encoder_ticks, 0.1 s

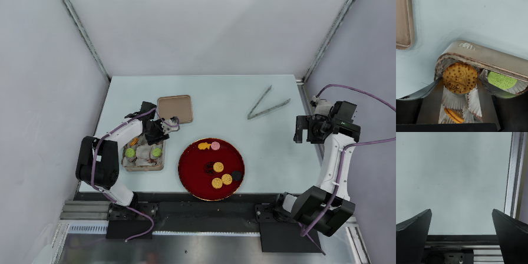R joints -28 69 67 -57 -15 -23, 254 -399 201, 56 0 -83, 1 -100 0, 85. L joints -13 94 58 -34 10 61, 334 236 58, 30 -25 -92, -93 -29 -23, 47. Camera -169 6 959, 51 3 -86, 2 -100 -2
1734,2832,2811,1398,1874,1786,85,1903,3115,2705,1665,2161,2741,47

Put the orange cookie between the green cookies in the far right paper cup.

1734,2832,2811,1398,1874,1786,85,1902,3122,2708,1660,2177,2741,36
